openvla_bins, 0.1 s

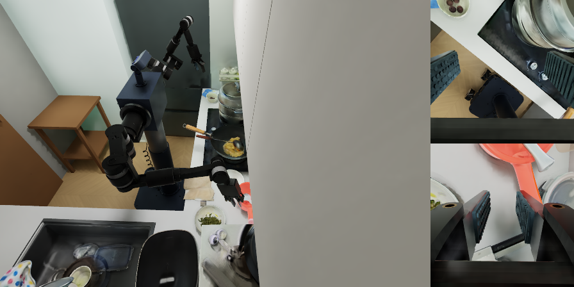R 119 324 1102, 32 70 64, 91 -5 -40, 28. L -115 -579 1643, 29 69 66, 60 40 -69, 84. Camera 1159, 0 -70 -72

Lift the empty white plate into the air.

122 127 146 146 137 141 92 128 128 128 128 128 128 255
